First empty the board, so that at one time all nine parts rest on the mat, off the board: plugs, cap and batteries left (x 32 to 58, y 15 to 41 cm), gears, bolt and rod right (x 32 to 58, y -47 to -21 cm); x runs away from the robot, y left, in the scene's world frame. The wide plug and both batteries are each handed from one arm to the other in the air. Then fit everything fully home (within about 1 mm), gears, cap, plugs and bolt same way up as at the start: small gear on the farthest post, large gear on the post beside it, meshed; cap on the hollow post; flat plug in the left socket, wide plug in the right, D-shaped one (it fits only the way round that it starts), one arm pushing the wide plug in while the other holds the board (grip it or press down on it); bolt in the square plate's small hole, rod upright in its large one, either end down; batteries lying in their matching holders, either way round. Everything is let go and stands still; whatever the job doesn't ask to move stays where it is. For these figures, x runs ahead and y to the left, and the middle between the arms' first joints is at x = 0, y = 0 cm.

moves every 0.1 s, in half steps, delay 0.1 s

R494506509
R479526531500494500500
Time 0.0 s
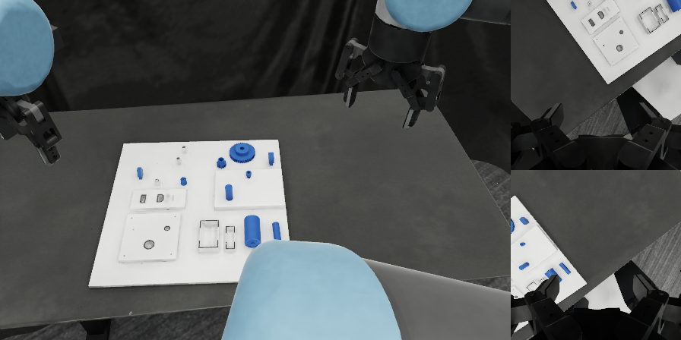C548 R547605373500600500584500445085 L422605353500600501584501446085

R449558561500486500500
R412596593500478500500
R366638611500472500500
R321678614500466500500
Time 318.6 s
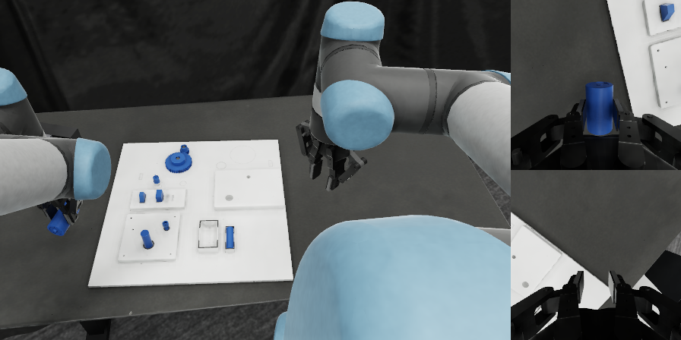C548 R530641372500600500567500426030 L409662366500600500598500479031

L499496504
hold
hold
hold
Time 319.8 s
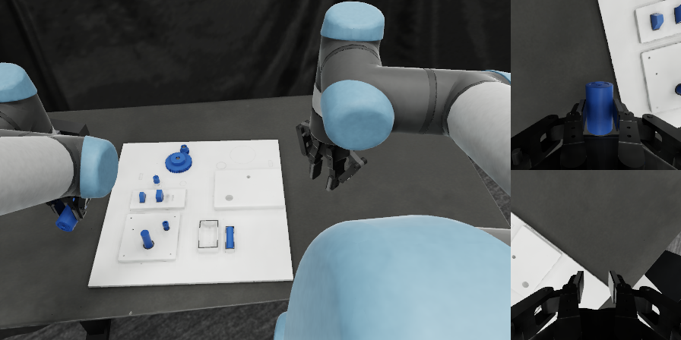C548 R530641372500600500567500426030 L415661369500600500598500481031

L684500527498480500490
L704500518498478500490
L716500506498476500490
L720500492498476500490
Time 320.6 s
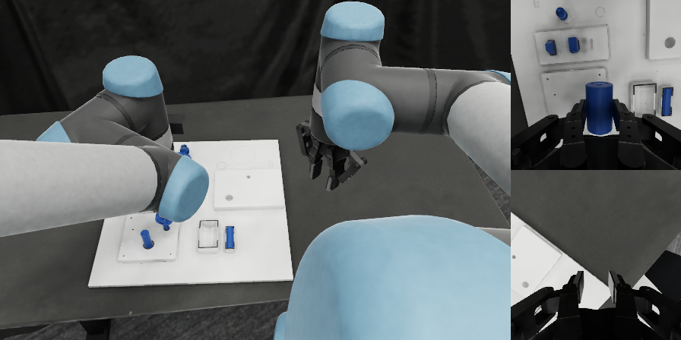C548 R530641372500600500567500426030 L461660371501600500600499499031

L609502467500488502490
L571502477500492502490
L541502487
L522502491
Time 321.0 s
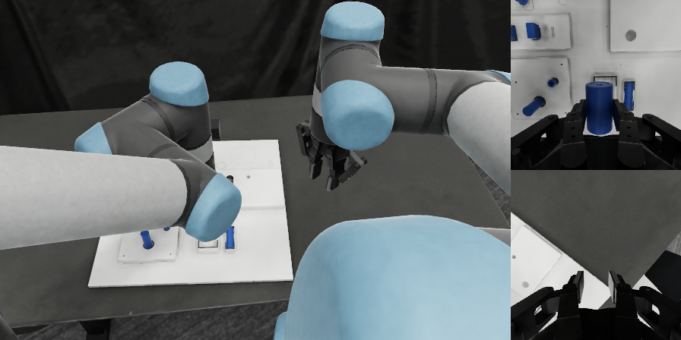C548 R530641372500600500567500426030 L475660367501600500600499504031

L509504495
L505504497
L502504498
hold
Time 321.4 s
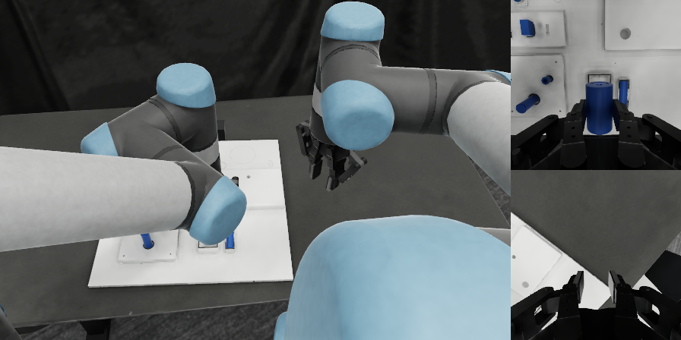C548 R530641372500600500567500426030 L477660366500600500600500505031

hold
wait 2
L500508500
L500514500
L500520500
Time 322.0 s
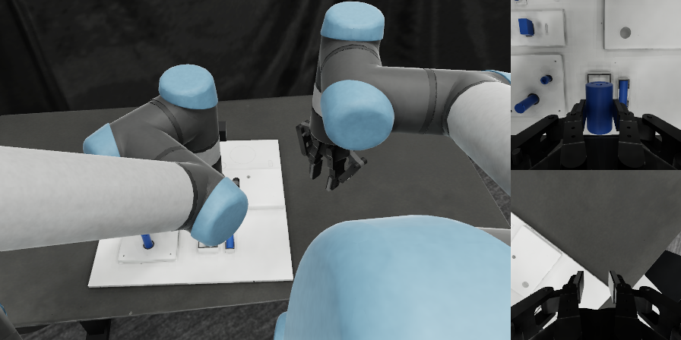C548 R530641372500600500567500426030 L477661366500600500600500505031

L498526498
L498522498
L498522498
L498522498
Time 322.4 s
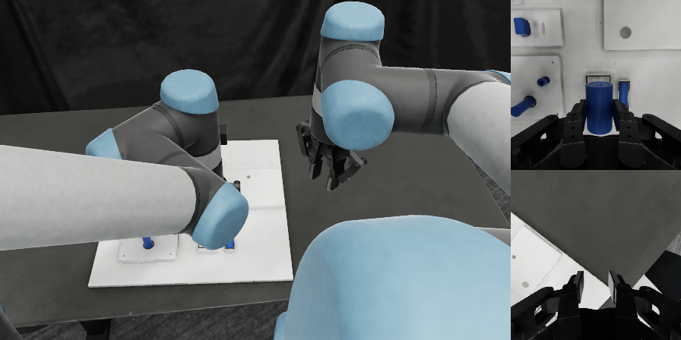C548 R530641372500600500567500426030 L478663367500600500600500505031

L499522496
L497522495
L497520495
L496518497
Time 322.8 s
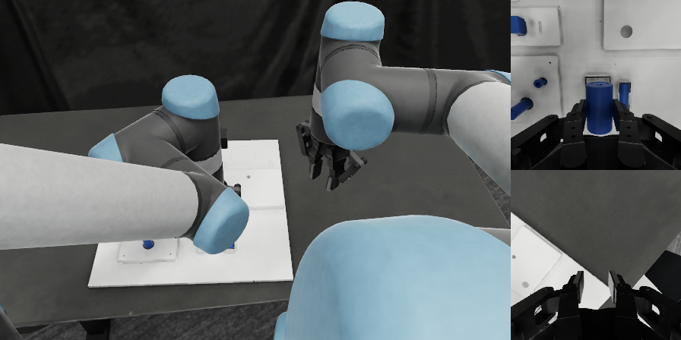C548 R530641372500600500567500426030 L478665367500600500600500505031

L496518497
L496514497
L496514497
L496512497
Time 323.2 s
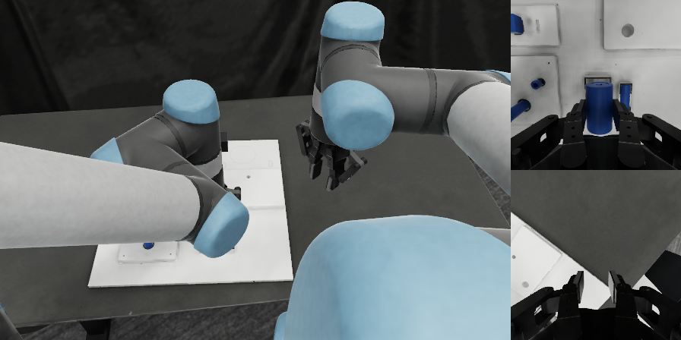C548 R530641372500600500567500426030 L478667366500600500600500505031

L496512497
L496512497
L496510497
L496510497
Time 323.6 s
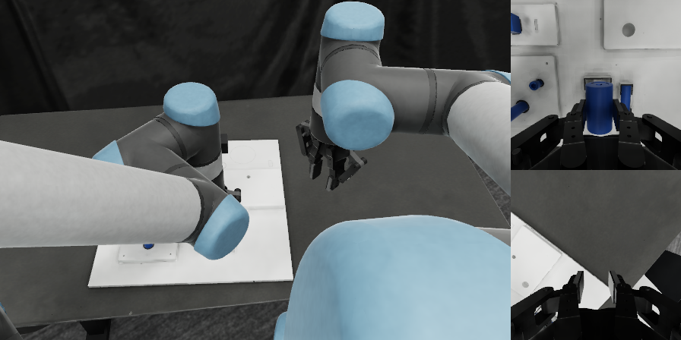C548 R530641372500600500567500426030 L478668367500600500600500505031

L496510497
L496508497
L496510497
L496510497
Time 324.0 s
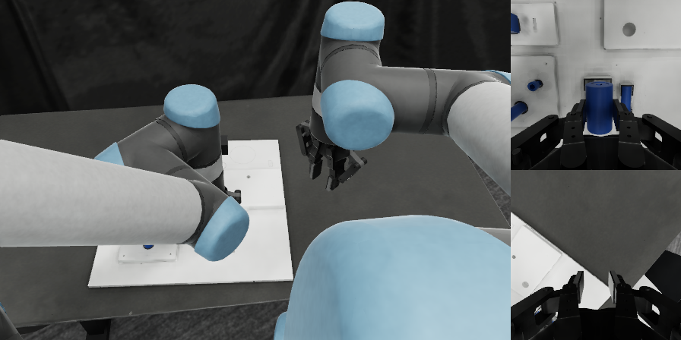C548 R530641372500600500567500426030 L478669367500600500600500505031

L496508497
L496508497
L496508497
L496508497
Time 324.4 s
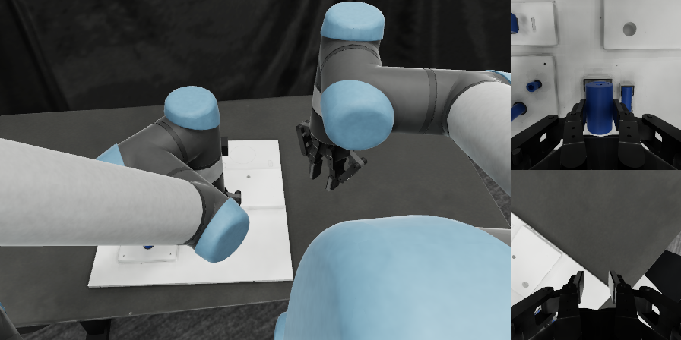C548 R530641372500600500567500426030 L478670367500600500600500505031

L496508497
L496506497
L498506498
L498504498
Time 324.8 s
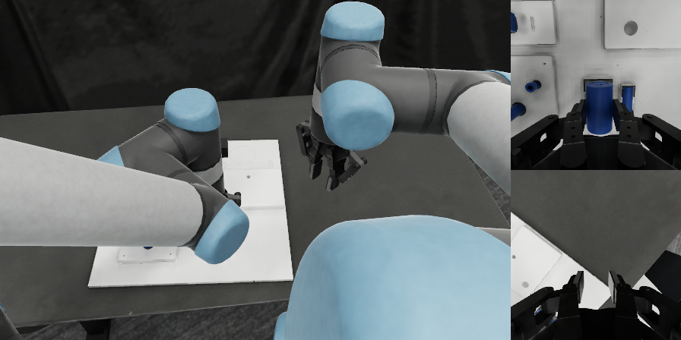C548 R530641372500600500567500426030 L478671366500600500600500505031

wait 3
L498504500
L498508500
L498512500
L498514500
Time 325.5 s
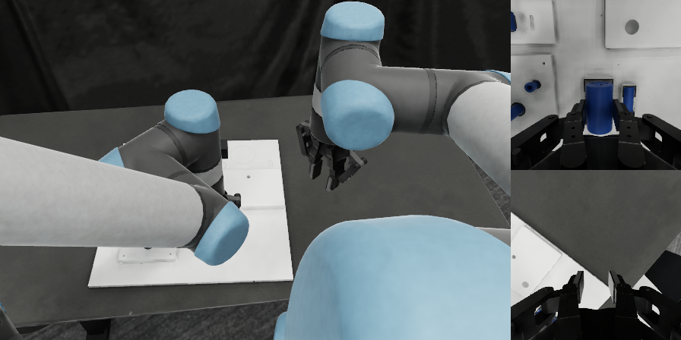C548 R530641372500600500567500426030 L478671366500600500600500505031

L498514500
L500514500
L500514500
L500512500
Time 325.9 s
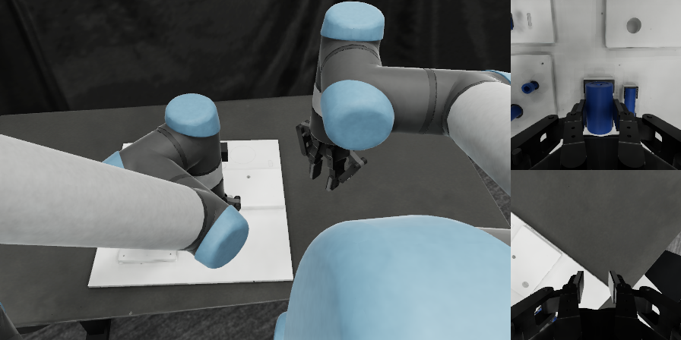C548 R530641372500600500567500426030 L478673366500600500600500505031

L500510500
L500506500
L500504500
hold
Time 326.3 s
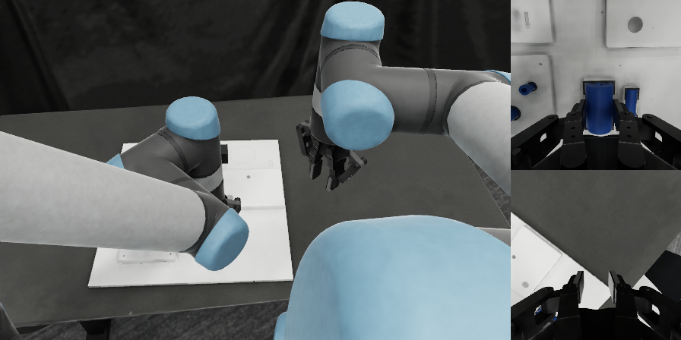C548 R530641372500600500567500426030 L478674366500600500600500505031

L500502500500500500514
L500500500500500500514
L500500500500500500514
L500500500500500500514
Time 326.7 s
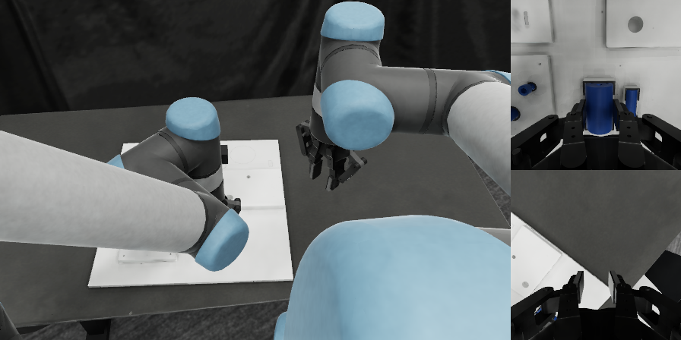C548 R530641372500600500567500426030 L478675366500600500600500505033

L500500500500500500508
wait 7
L500488500
L500476500
L500464500
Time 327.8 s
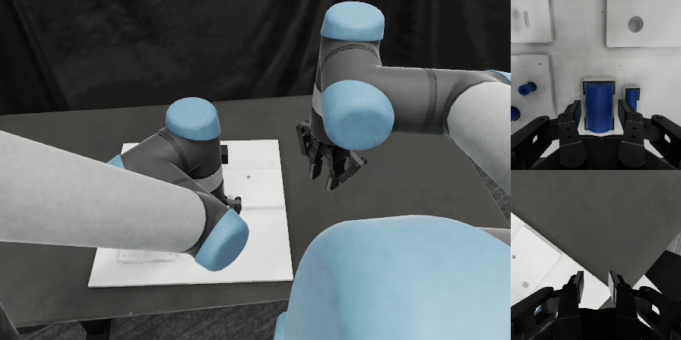C548 R530641372500600500567500426030 L477675366500600500600500505044

L502454502
L502452502
L503462505
L503472505
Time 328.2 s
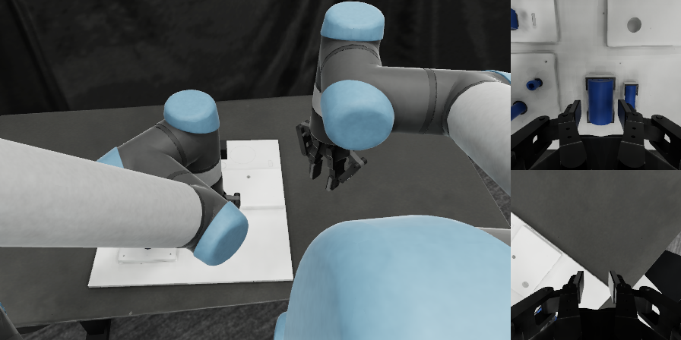C548 R530641372500600500567500426030 L477671366499600500600501505044

L503480505
L503486505
L503490505
L503492505
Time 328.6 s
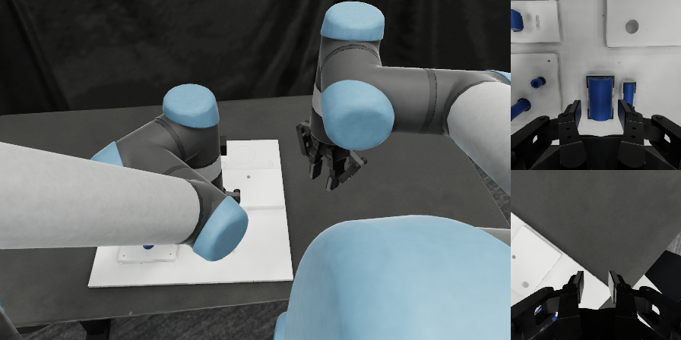C548 R530641372500600500567500426030 L477668366500600500600500505044

L502496502
hold
hold
hold
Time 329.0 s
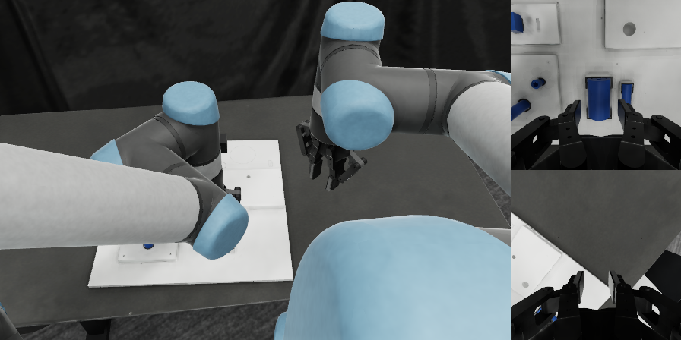C548 R530641372500600500567500426030 L477667366500600500600500505044

hold
L490498509
L463492528
L421482558
L370470588
L316460609
L264450617
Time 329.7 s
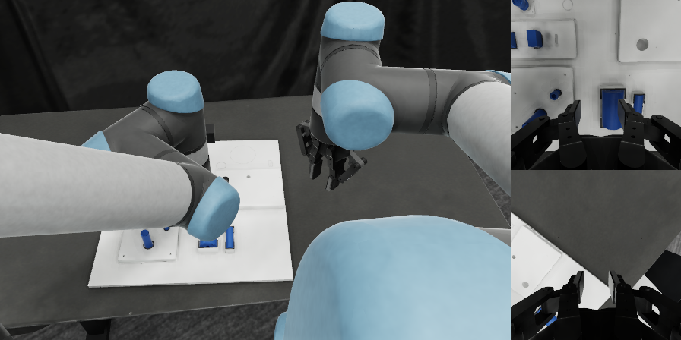C548 R530641372500600500567500426030 L469665372500600501600500505044

L302460591
L274454580
L252452564
L300462546
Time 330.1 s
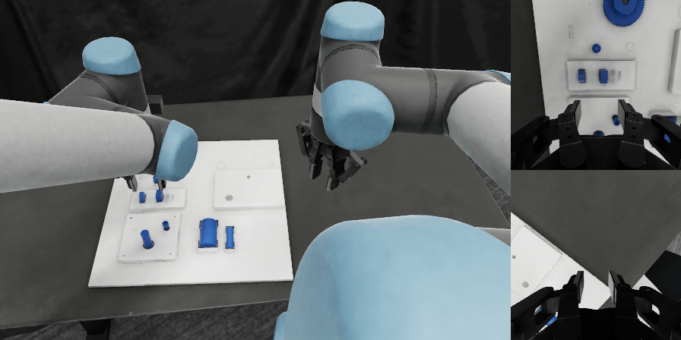C548 R530641372500600500567500426030 L444659385500600501600500505044

L280458532
L280460516
L288462505
L324470497
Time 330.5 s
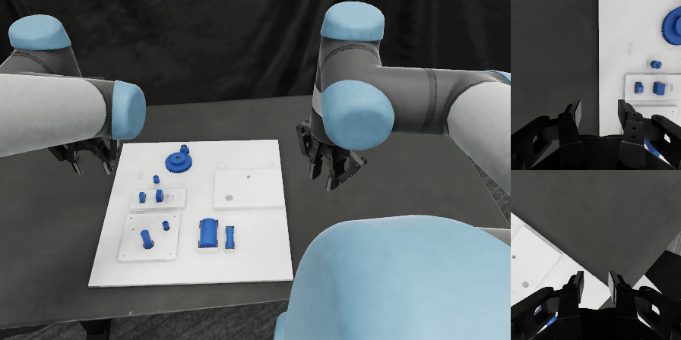C548 R530641372500600500567500426030 L417654390500600501600500505044

L379480494
L428490494
L464496496
L482500497
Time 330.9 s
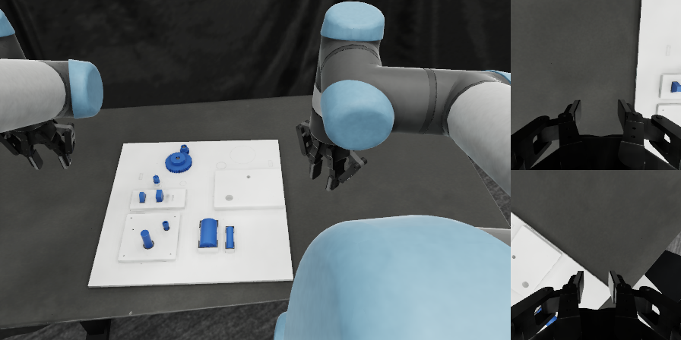C548 R530641372500600500567500426030 L400651390500600501600500505044

L494502499
hold
L506502501
L508502501
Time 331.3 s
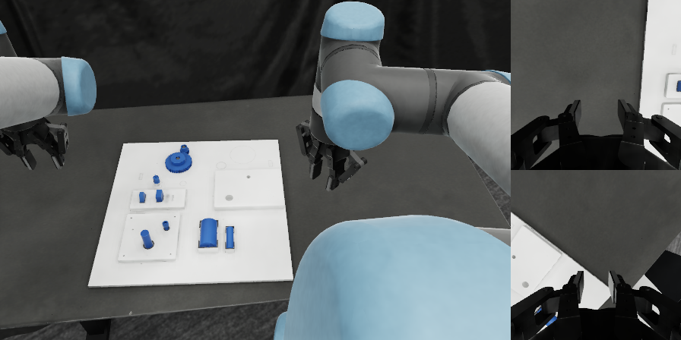C548 R530641372500600500567500426030 L398650390500600500600500505044

L508502501
L506500501
L504500501
hold
hold
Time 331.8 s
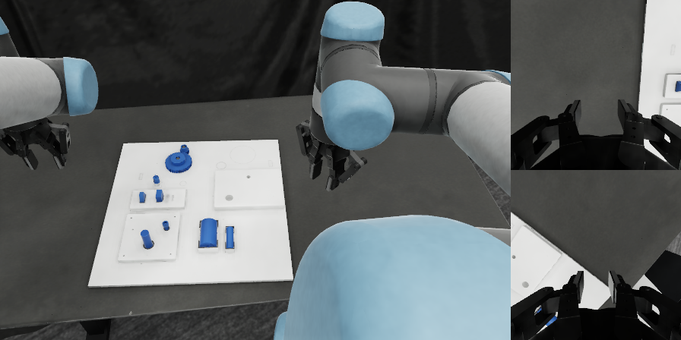C548 R530641372500600500567500426030 L399651390500600500600500505044

hold
hold
hold
hold
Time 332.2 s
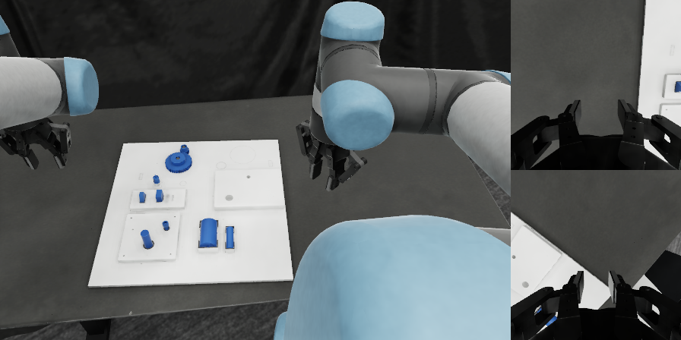C548 R530641372500600500567500426030 L399651390500600500600500505044

hold
hold
hold
hold
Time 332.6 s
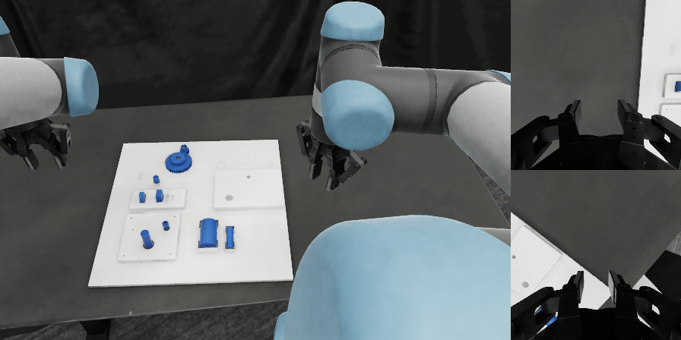C548 R530641372500600500567500426030 L399651390500600500600500505044

hold
hold
hold
hold
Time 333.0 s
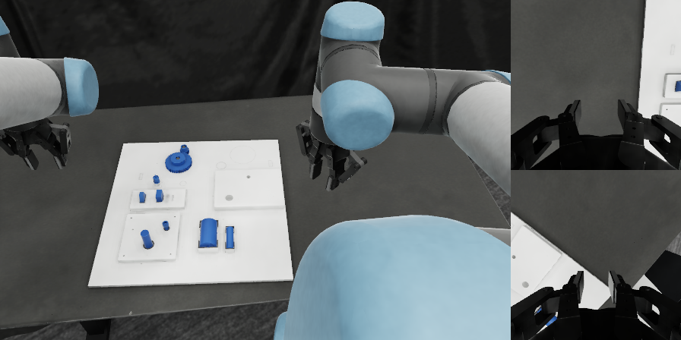C548 R530641372500600500567500426030 L399651390500600500600500505044

done
